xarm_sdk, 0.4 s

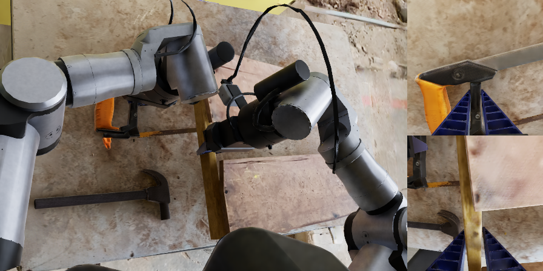R 379 -126 101, -4 14 -99, 37 -92 -14, 27. L 463 31 28, 15 0 -99, 15 -99 2, 19. Camera 71 243 860, 38 -40 -84, 18 -86 49
right.set_servo_cartesian([379.0, -126.0, 101.2, -171.7, -0.7, 21.8])
right.set_gripper_position(221)
left.set_servo_cartesian([462.7, 31.3, 28.1, 178.9, -8.3, 8.7])
left.set_gripper_position(152)

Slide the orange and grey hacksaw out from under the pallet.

right.set_servo_cartesian([379.0, -126.0, 101.1, -171.8, -0.7, 21.7])
right.set_gripper_position(0)
left.set_servo_cartesian([440.6, 83.6, 32.3, 178.4, -8.2, 24.8])
left.set_gripper_position(0)
